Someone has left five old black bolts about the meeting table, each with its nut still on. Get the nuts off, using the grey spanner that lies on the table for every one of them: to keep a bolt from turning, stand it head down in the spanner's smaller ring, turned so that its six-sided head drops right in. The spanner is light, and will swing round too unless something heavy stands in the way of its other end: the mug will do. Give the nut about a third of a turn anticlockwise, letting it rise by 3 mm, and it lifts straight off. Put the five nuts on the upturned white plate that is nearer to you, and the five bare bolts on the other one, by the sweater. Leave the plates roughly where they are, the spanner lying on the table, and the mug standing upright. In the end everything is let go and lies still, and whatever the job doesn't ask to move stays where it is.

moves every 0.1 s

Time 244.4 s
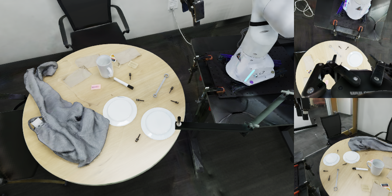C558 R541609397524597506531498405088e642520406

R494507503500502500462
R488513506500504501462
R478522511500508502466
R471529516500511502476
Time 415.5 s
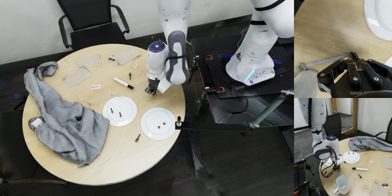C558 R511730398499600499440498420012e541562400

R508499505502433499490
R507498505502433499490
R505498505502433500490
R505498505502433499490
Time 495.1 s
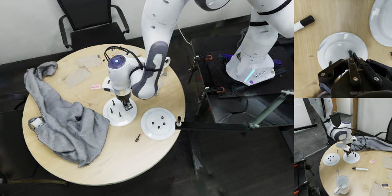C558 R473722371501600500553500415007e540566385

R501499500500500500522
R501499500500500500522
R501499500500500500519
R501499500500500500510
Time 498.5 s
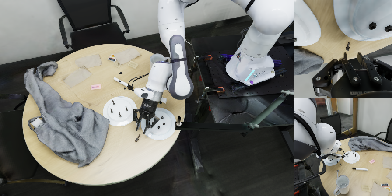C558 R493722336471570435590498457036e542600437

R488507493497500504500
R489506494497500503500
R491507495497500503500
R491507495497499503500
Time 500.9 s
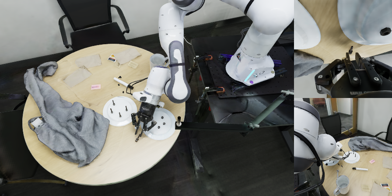C558 R491727334469567432590499457024e544610438

R500512501
R500511502
R500511502
R501511502
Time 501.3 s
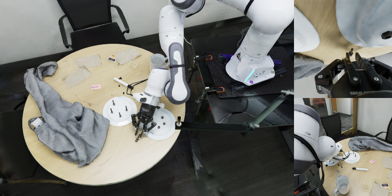C558 R490729333469567432590498456024e544612438

R501510503
R501508503
R501506503
R501505503
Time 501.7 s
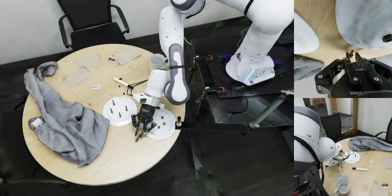C558 R490730333468566432590498456024e544613438

R501504503
R501504502
R501503501
hold
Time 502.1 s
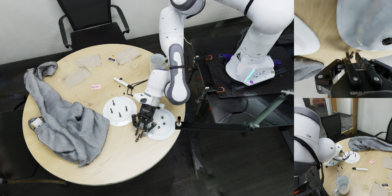C558 R491731334468567433590498456024e544614438

hold
hold
hold
hold
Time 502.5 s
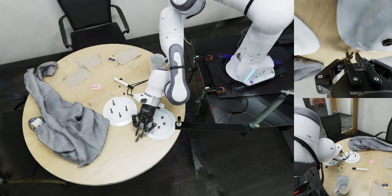C558 R491731334468567433590499457024e545614438

R500500500501500501476
R500500500501500501476
R499500500500500500480
R499499500500500500490
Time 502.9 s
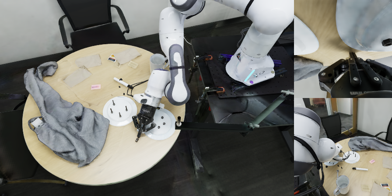C558 R491731334469567433590499457005e544614437

R499499501500501500495
R499499501500501500495
R499499501500501500495
hold
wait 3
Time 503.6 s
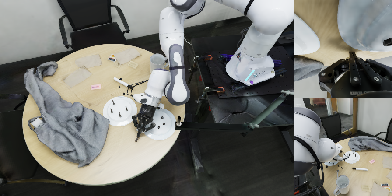C558 R490731334468567433590500457005e544614437

R501490500
R501481500
R503462506503501495495
R506445512506501489495
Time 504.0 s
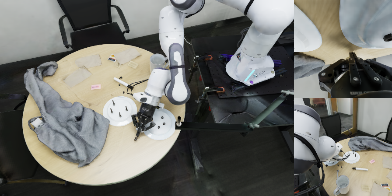C558 R489728335467567434589500455005e543609437

R510448520510502483495
R514456527514502478495
R520473532516501475495
R523484535517502474495
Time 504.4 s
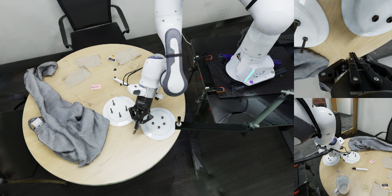C558 R489717340477578442587489451005e541587432

R524492538518503474495
R524496540519504474495
R524496539519505474495
R522495538519506475495
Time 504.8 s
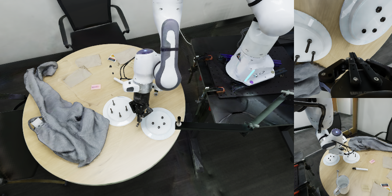C558 R492717349493589456581479445005e541570422

R520495537519506475495
R518495537519507476495
R517496536520507476495
R517497536520507477495
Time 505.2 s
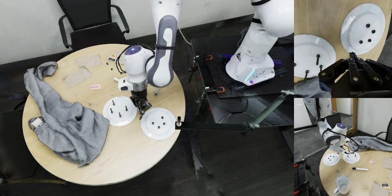C558 R495716359510596473572474436005e543561411

R517497535520508477495
R517498535520508477495
R518498535520508477495
R518499535520508478495
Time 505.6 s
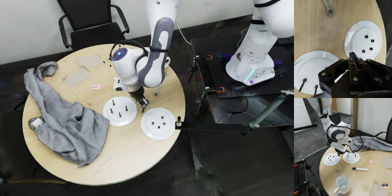C558 R498715368527596491562475426005e543558401

R518499536521508478495
R518500536521508478495
R517502537522508479495
R516505537522507479495
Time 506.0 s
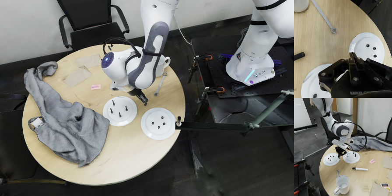C558 R501713377543590506552481417005e542560394

R516507538523506479495
R516508538524506479495
R516513538524506480495
R515518536523506482495
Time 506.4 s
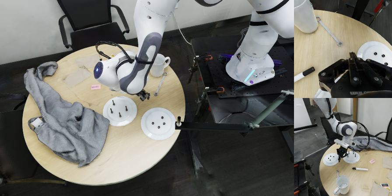C558 R503714385557579521545492411005e539567389

R513518529518504485495
R510521522513503488495
R509520516508502491495
R508518513506502492495
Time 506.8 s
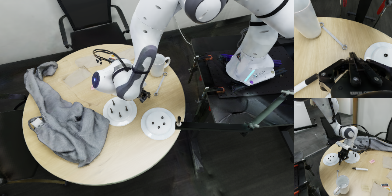C558 R504719389562573528542499409005e537577386

R509515512505501493495
R510512512504501493495
R511510512504501493495
R511509511503501493495
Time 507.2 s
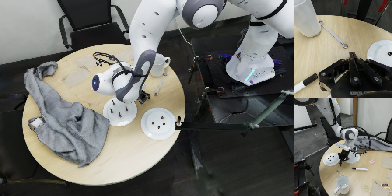C558 R503723389563572529542500409005e536581386

R511509511503501494495
R511508511503501494495
R512507510503501494495
R511505510503501494495
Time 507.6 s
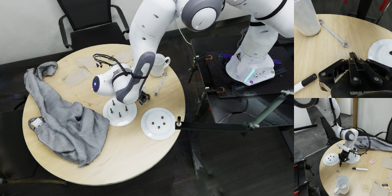C558 R503724390563572529542500409005e536582386

R511504510503501494495
R511503510503501494495
R512502511503501494495
R512502511503501494495
